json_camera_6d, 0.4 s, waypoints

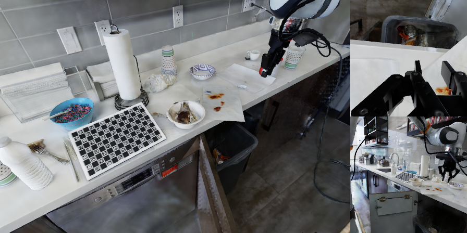R 379 -179 764, -5 78 62, -77 37 -53, 34. Camera 530, -5 -75 -65
{"arm": {"position": [0.379, -0.179, 0.764], "rotation": [0.639, 0.505, -0.580, -0.767, 0.367, -0.526], "gripper": 0.034}}

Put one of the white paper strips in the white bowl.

{"arm": {"position": [0.351, -0.178, 0.923], "rotation": [0.783, 0.371, -0.499, -0.619, 0.535, -0.575], "gripper": 0.034}}
